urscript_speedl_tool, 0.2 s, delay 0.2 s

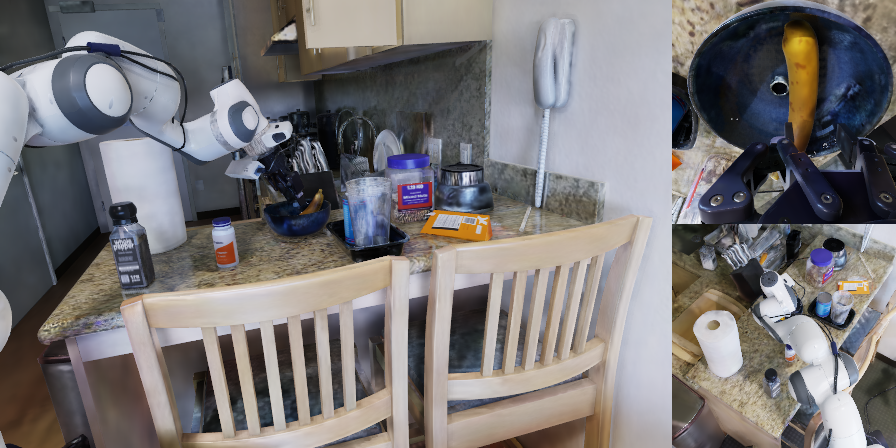R -129 265 1138, 37 89 27, -64 4 77, 45. Camera 347, -2 29 96, 100 8 0

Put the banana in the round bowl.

speedl(in_tool([-0.029, -0.002, -0.098, 0.01, 0.01, 0.01]), a=5)
rq_move(121)
